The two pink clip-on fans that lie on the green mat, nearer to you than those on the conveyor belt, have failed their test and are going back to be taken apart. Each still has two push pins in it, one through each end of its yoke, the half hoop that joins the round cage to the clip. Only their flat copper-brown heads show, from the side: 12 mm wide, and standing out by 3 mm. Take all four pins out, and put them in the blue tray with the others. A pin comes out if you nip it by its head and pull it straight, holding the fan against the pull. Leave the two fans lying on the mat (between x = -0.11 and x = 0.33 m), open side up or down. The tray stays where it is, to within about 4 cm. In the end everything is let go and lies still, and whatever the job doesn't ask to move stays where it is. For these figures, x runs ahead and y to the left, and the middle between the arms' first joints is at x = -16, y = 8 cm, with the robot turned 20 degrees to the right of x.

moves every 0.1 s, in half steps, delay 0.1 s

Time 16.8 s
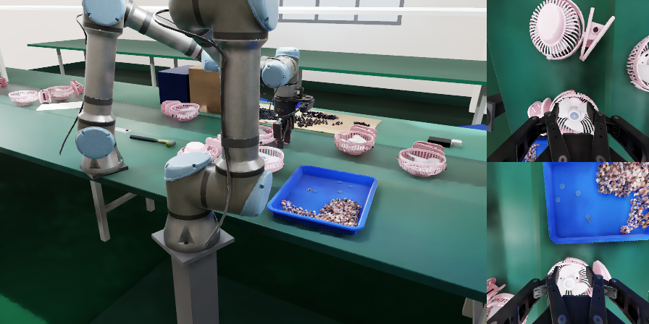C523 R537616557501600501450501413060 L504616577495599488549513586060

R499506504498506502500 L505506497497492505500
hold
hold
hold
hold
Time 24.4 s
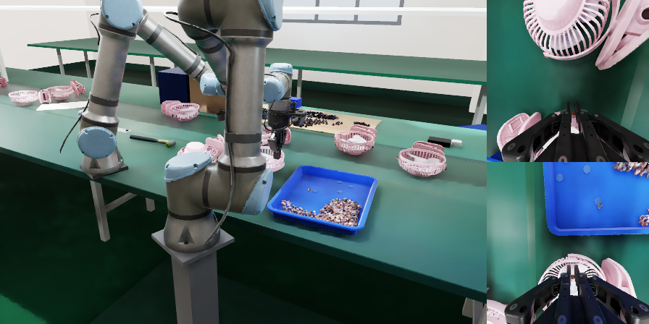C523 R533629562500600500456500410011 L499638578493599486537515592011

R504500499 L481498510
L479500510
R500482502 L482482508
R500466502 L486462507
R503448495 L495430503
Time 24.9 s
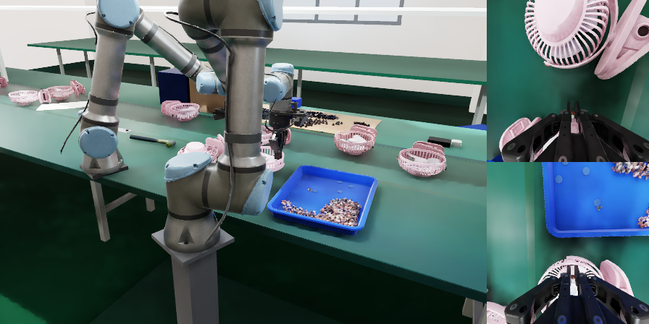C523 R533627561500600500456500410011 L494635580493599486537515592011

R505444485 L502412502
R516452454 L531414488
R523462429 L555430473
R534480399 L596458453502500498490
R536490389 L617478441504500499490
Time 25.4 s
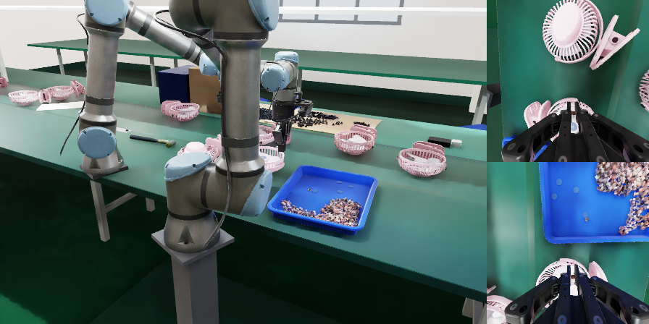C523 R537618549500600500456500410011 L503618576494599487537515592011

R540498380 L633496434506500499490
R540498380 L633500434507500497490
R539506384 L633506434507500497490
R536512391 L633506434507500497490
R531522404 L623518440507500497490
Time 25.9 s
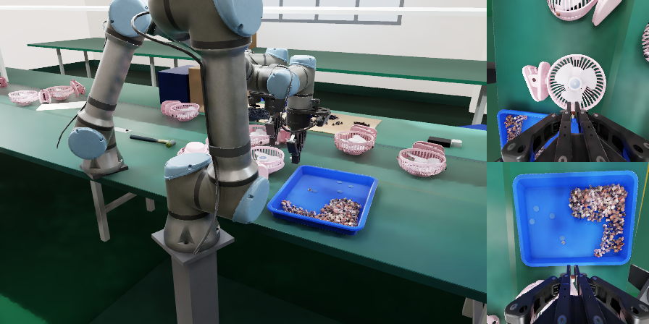C523 R546619522500600500456500410011 L535618561496600492537509592011

R529526414 L612526444507500497490
R523530431 L594536455507500497490
R521530441 L580540460509500498490
R516530454 L560542470507500497490
R514528462 L551538474507500497490
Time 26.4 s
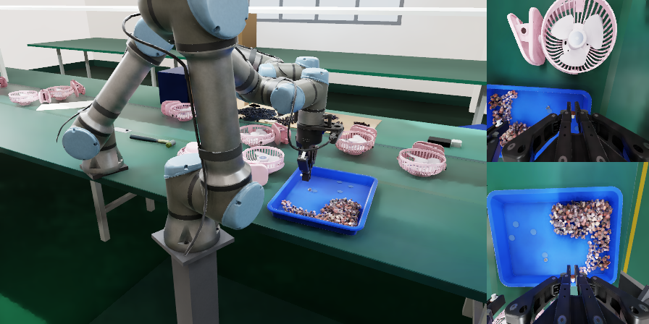C523 R551626506500600500456500410011 L556625551499600497537503593011

R509520475 L534530485
R506514481 L525522489504500499490
R504508491 L511512494
R503504497 L505506497
hold
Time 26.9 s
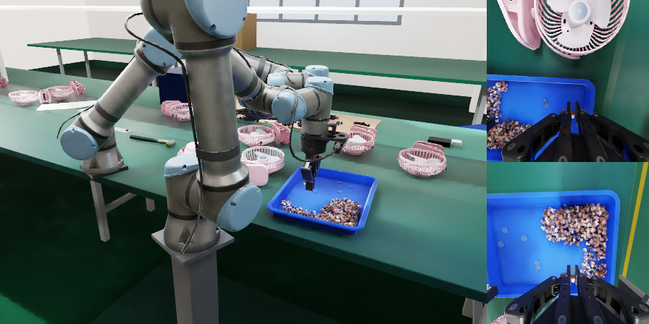C523 R552629502500600500456500410011 L561629548500600499537501593011

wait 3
R498518502 L500520500
R496536501 L500538500
R492552500 L500554500
R494554501 L498556500
R494544501 L498546500
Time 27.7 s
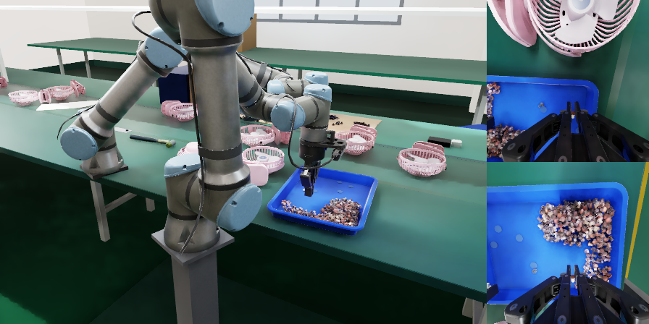C523 R552637502500600501456500410011 L562637548500600499537500593011

R496534501 L498534500
R498516502500500502514 L498516498502502500514
R498508500500500502513 L498508498502502500514
R500500500500500500513 L500502498500500500514
R500500500500500500505 L500500500500500500506
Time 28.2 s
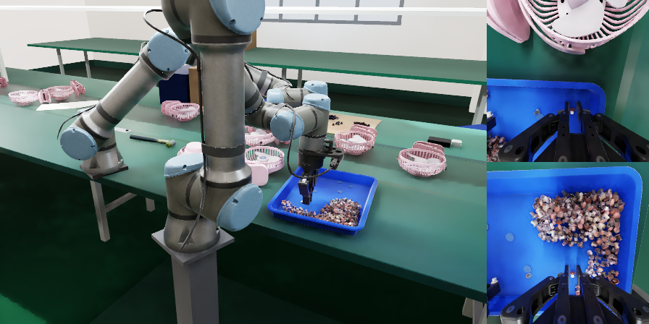C523 R551641502499600500456500410021 L561642548500600500538500592022

hold
hold
hold
hold
hold
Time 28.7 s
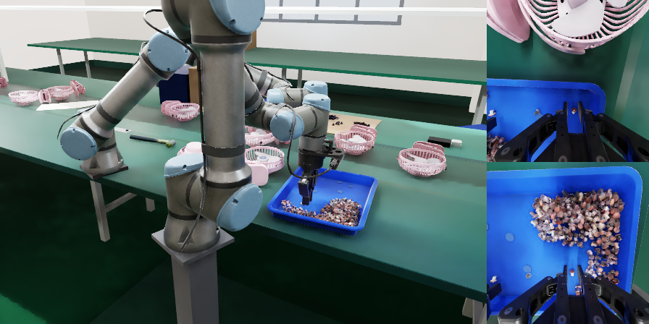C523 R551641502499600500456500410024 L561642548500600500538500592025

hold
R500480500 L500476500
R500460500 L500452500
R500424502 L498410502
R497404503 L495386505
R482400517 L468390518500502498500
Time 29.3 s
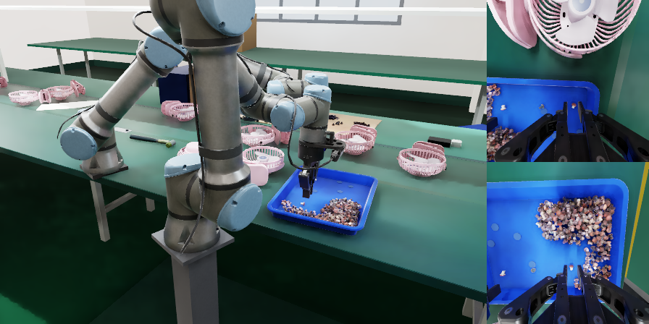C523 R551630502499600500456500410024 L560629548499600500538500592025

R467412530500504500500 L445408529500504500500
R441438555500506500536 L404442549500508500536
R425456572500508500536 L383464559500510500536
R406482588500508498535 L361488568500512498535
R396494592500508500522 L358494570500512498524
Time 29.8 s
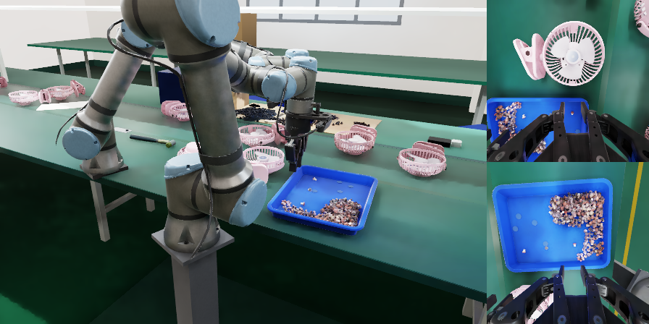C523 R540617513499600500453500412044 L542617557499600500543500590043

R392504596500510500509 L354500571500514498512
R391504597500510500500 L356498572498514500500
R391506597500510500500 L354498571498514500500
R391504597500510500500 L356500570500514500500
R393504598500512500500 L354500569500516498500
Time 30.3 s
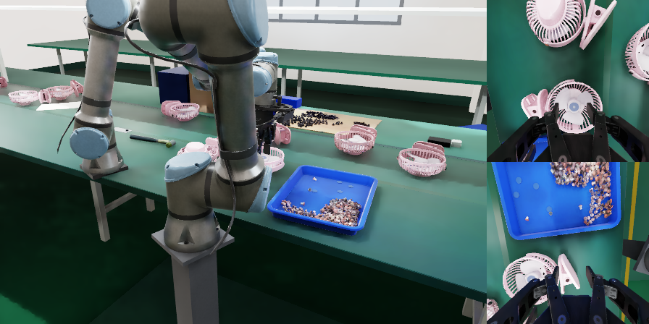C523 R515617535499600500446500416060 L508617573499600500553501585060

R393504598500512500500 L354502571500516498500
R393506598500510500500 L354500571500516498500
R393504598500510500500 L356502570500514500500
R401504589500510498500 L363500567500514500500
R411504583500512500500 L365502565500514500500
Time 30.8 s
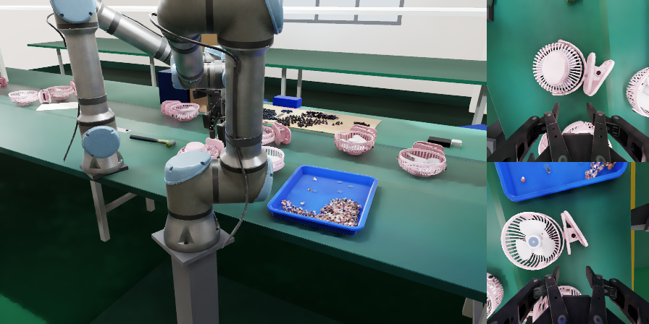C523 R488618560499600500438500421060 L472618591499600500564501577060

R423504572500510500500 L384502557500514498500
R431502565500510500500 L395502551500514500500
R443502549500508500500 L418502540500512500500
R452502543500508500500 L430502532500510500500
R467502530 L452502523500508500500
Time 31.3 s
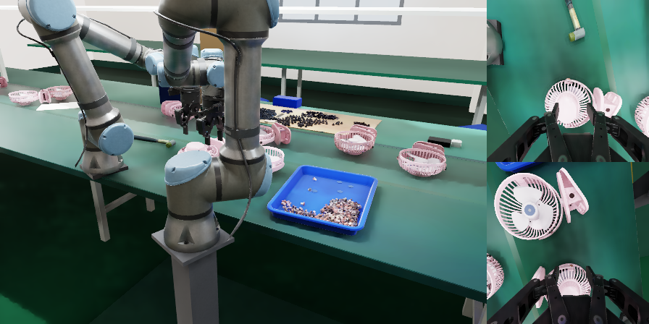C523 R473619573499600500433500426060 L449619602500600500571500570060

R475502523500504500500 L464500517500508500500
R488502510 L482500508
R495500505 L491500504
hold
hold
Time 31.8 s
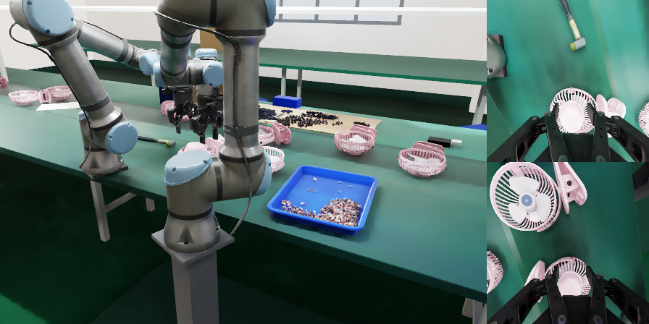C523 R470619576499600500431500427060 L445619604500600500574500567060

R506520493500500500461 L511504488495500495460
R514538484500500500461 L524506474490500492460
R516568481500502500462 L540512457485500485460
R516582483500502500479 L547514451481500484460
R508584490500502500495 L543520454481500482470
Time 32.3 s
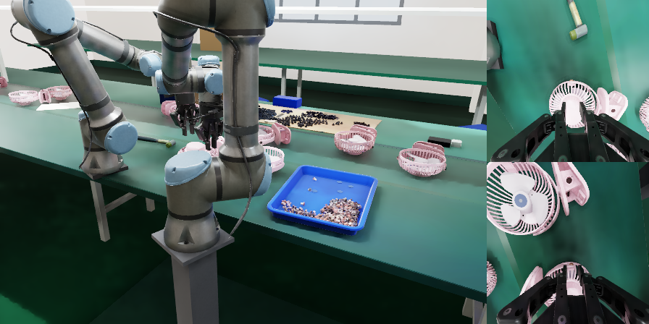C523 R472627574499600500431500428023 L449620599506600493574500567025

R503572495 L534524464483500484481
R500550498 L517526479490500490490
R500538498 L508524491495500497500
R500518498 L500514498
R500510498 L502506500
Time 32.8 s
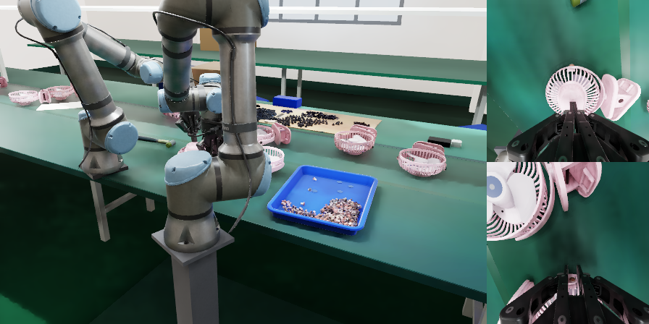C523 R473640573499600500431500428021 L455626593514598484574500567001

hold
hold
hold
hold
hold
L500500500
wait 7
L500506500
L500508500
L500508500
L498504500
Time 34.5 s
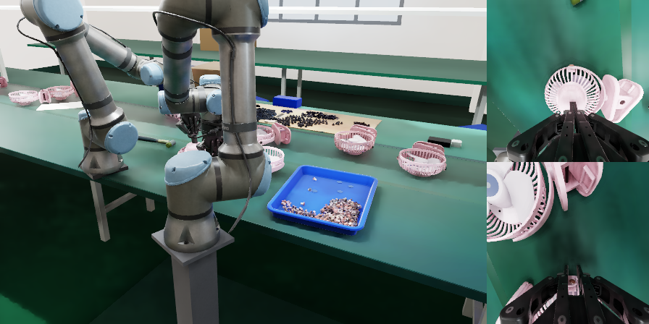C523 R473640573499600500431500428021 L455626593515598484574500567001

hold
L498502498
L500502498
hold
L500504500
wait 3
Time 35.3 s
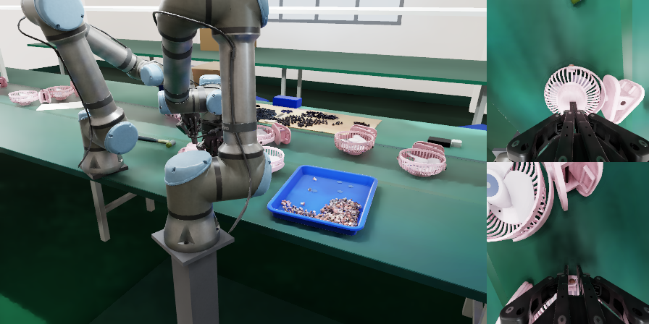C523 R473640573499600500431500428021 L455627593515598484574500567001

hold
R495500505
R490500510
R490498510 L498504500
R495498505
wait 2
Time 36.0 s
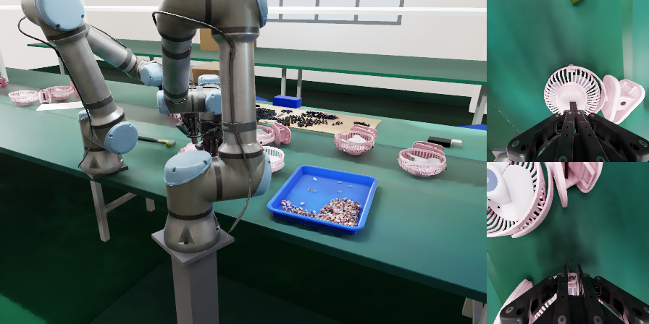C523 R472641574499600500431500428021 L455627593515598484574500567001

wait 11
L498508500
L498508500
L498508500
L498504500
L498504500
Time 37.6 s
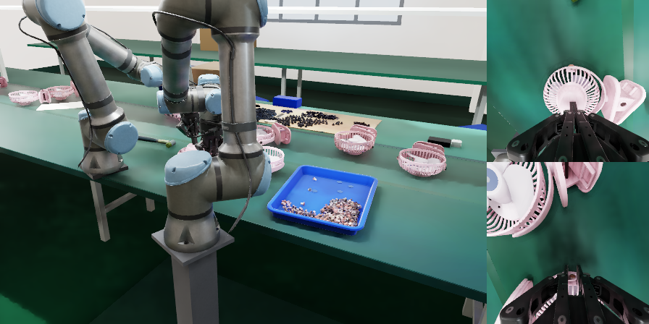C523 R472640574499600500431500428021 L455628593515598484574500567001

L498502500
L498500500
L498498500
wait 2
L500500500
hold
R500504500
R500506500 L500498500
R497506503
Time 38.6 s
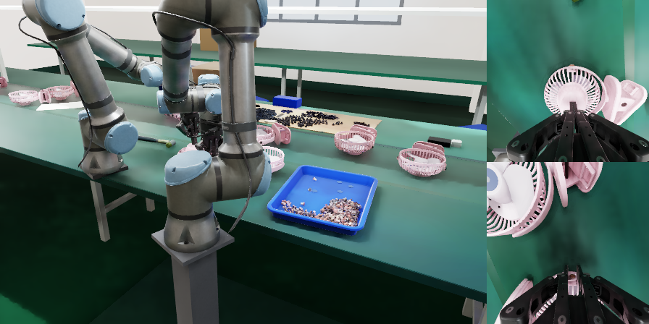C523 R472640574499600500431500428021 L455628593514598483574501567001

R495506503
R495504505
R495502505
R497502503498500500492
R498502502498500498492
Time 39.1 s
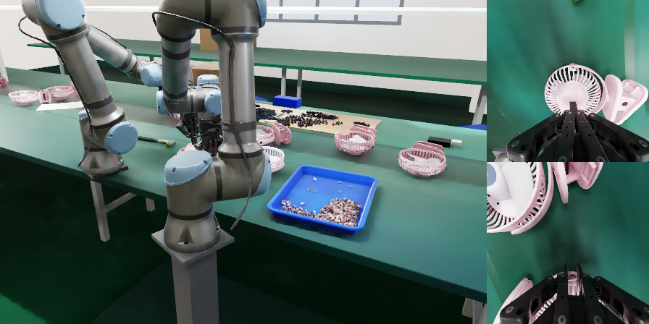C523 R471641575499600500431500428021 L455628592514598483574501567001

R498502502498500500479
R498502502500500500486
R500502500500500500487
R500502498500500500489
R500502498500500500489
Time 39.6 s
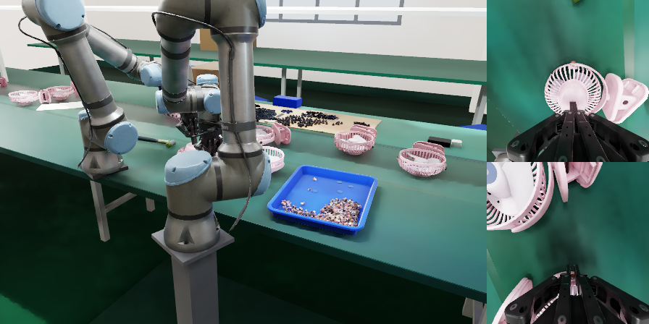C523 R470641576500600500431500428011 L455628593514598484574501567001

R500502498500500500489
hold
hold
hold
L500502500
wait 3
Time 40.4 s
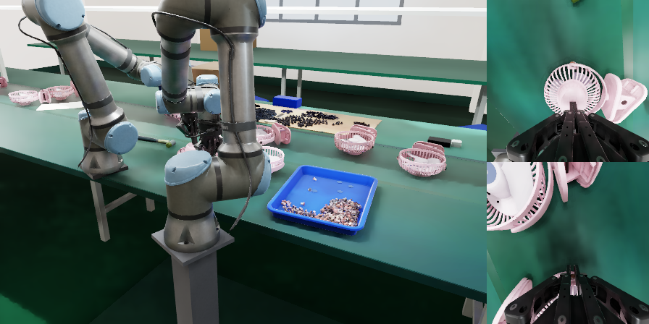C523 R470641575500600500431500428011 L455627593515598484574500567001

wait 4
L500506500
L500506500
L500504500
L500500500
L500500500
L496492499
L496492499
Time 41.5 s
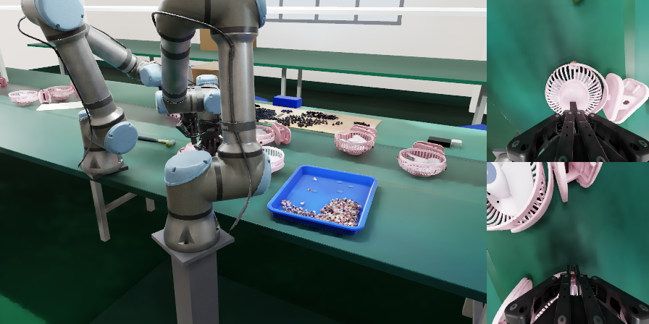C523 R470641575500600500431500428011 L454628592514598484574501567000

L498492500
L502496502
L502498502
L502496502500500500540
L502494502500500500540
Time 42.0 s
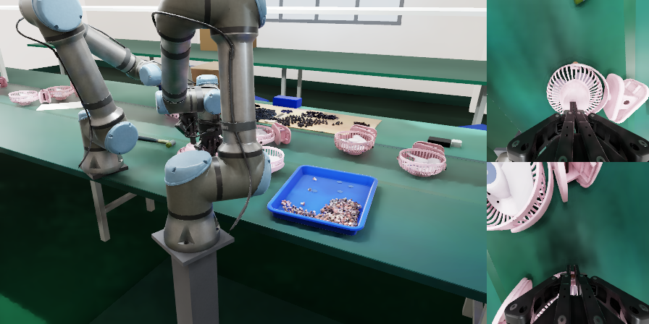C523 R470641575500600500431500428011 L454627592514598483574501567001

L506494501498498498540
L508498500499498496540
L512500501497498495540
L511504498497498497538
L506504499497498497526
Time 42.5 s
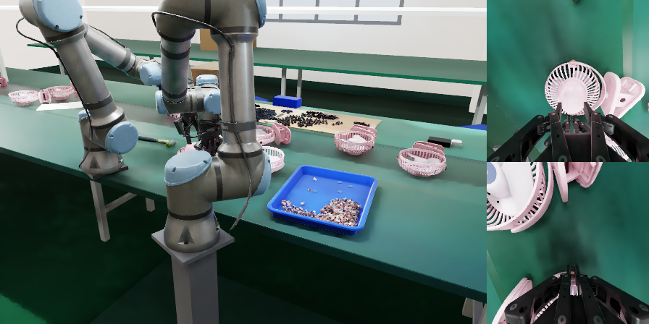C523 R470641575500600500431500428011 L456626592516597482573500568060

L504502501500498498514
hold
hold
hold
hold
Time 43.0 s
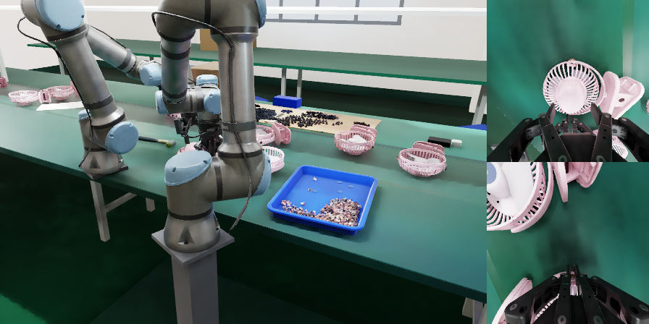C523 R470641575500600500431500428011 L456626592517597482573500569075

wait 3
L499506496500502502500
L497512495
L497520495
L498522498
L500520500
L500516500
L500510500498500500495
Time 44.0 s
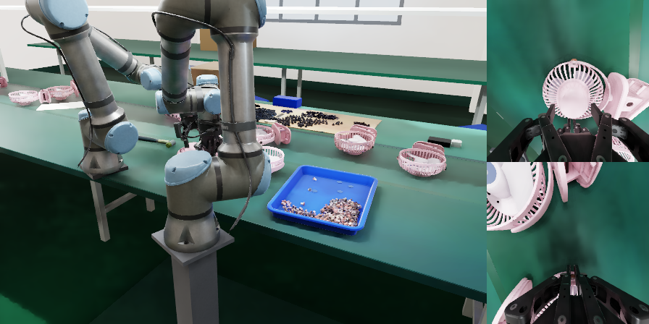C523 R470641575500600500431500428011 L456631591516597482573500568075

L500508500498500500495
L500504500498500500492
hold
hold
hold
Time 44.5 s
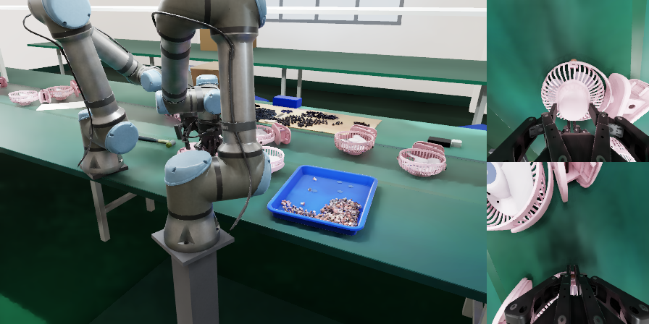C523 R470641575500600500431500428011 L456632592517597482573500568067

hold
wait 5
L498500498500500500460
L498500498500500500460
L498500500500500500460
L498502498500500502460
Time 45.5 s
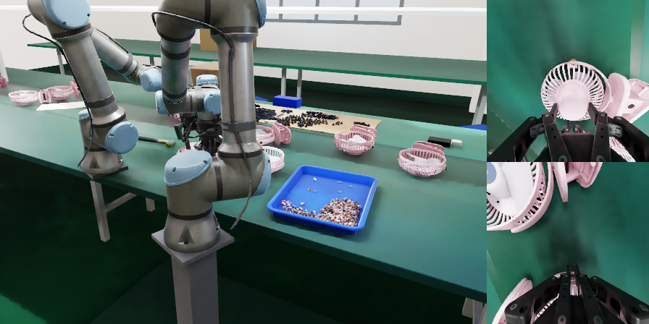C523 R470641575500600500431500428011 L456631592517597482573500568065

L498502498500500502460
L498502498500500502460
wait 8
R502500498
R505500497
R508500491
R510500490
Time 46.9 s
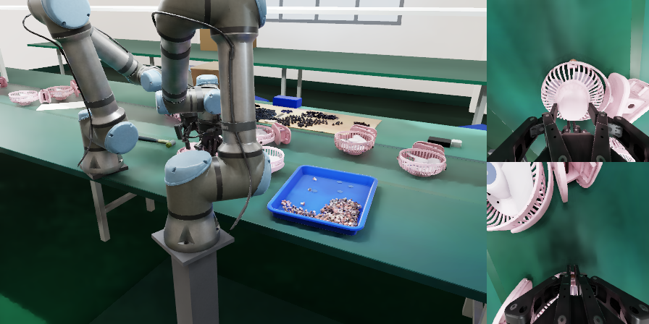C523 R471641575500600500431500428011 L456631592517597482573500568065

R513500488
R511500488
R513500488
R513498488
R508498491
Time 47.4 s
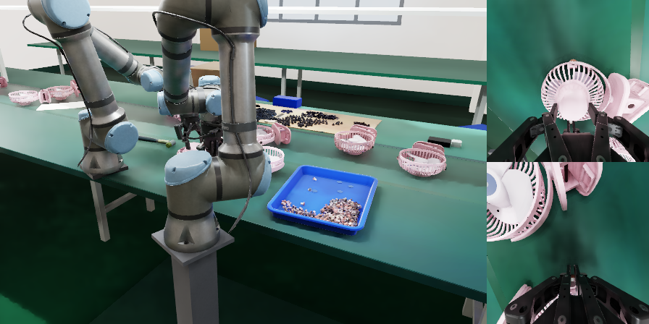C523 R474641572500600500431500428011 L456631592517597482573500568065

R503498497
hold
hold
hold
R500476502 L498502498498500500514
R500452500 L498502498500500500507
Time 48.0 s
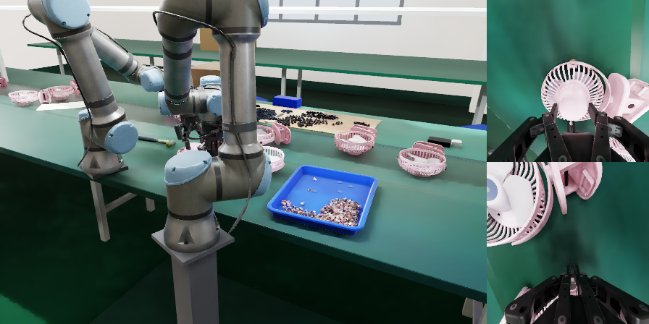C523 R474640571500600500431500428011 L456631592517597482573500568065

R502416498 L498488498500500500507
R502398498 L500476500
R526402485 L499464506
R547420469 L496464509502502502500
R588454441 L480472524503502505460
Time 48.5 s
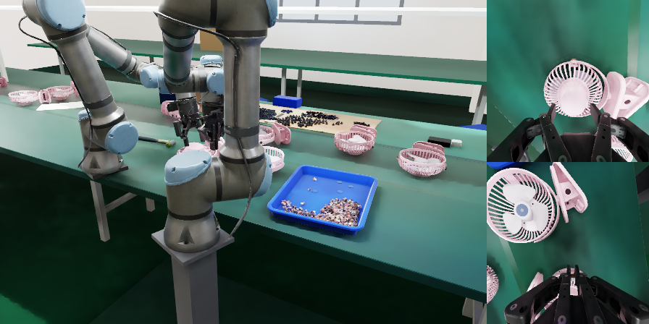C523 R478621569500600500431500428011 L455627592516597482573500568072

R610474425 L470482536507502506460
R629494411 L457494550509502506460
R632498409 L454496554511504506464
R634500408 L449502557510504510479
R632500408 L451500555510504510490
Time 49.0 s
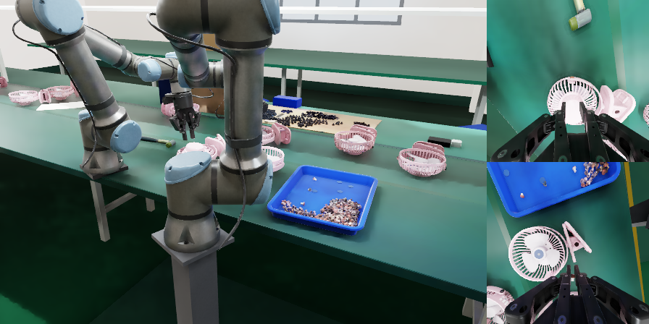C523 R506618550500600500431500428011 L446625602510599488575500566023

R632502409 L455510550510504510500
R632504409 L461518547512504509500
R625512414 L470538535510502508500
R618522419 L479550524510502508500
R600532433 L489556512507502508500
